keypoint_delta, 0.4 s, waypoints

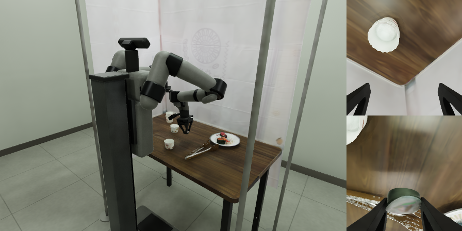R 82 527 1163, 13 98 -11, 50 3 87, 37. L -69 433 1578, 2 99 13, -100 0 9, 78. Camera 625, 0 34 94, 100 0 0

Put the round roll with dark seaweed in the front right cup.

R407501475512502520490499506 L500500500496500501505500500
